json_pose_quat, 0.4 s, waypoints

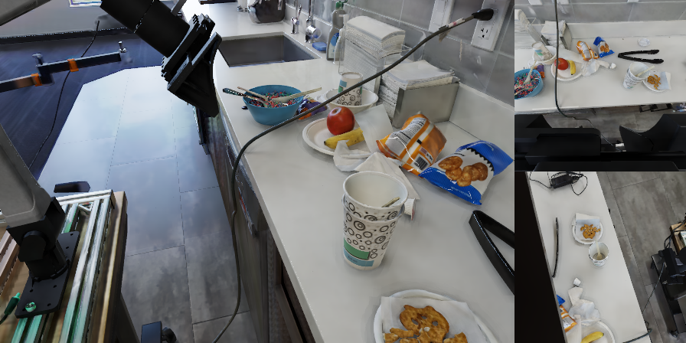R 342 -7 231, 72 -2 -70, -3 -100 0, 74. Camera 311 -540 445, 16 82 -56, 98 -22 -3
{"arm": {"position": [0.342, -0.007, 0.231], "rotation": [0.005, 0.921, -0.013, 0.390], "gripper": 0.074}}

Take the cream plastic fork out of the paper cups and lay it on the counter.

{"arm": {"position": [0.360, -0.039, 0.227], "rotation": [-0.027, 0.902, -0.033, 0.429], "gripper": 0.062}}
